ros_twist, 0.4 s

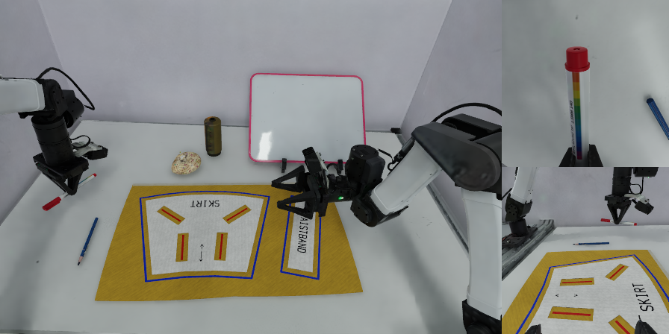R 309 -93 128, -7 100 -2, 100 7 -5, 60. L 387 399 73, -5 7 -100, -55 -84 -3, 9. Camera -178 16 620, 76 -6 -65, -5 -100 4

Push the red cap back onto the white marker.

right_twist: {linear: {x: 0.000, y: 0.000, z: 0.000}, angular: {x: 0.00, y: 0.00, z: 0.00}}
right_gripper: {position: 0.060}
left_twist: {linear: {x: 0.004, y: -0.002, z: -0.002}, angular: {x: -0.01, y: -0.01, z: 0.00}}
left_gripper: {position: 0.000}
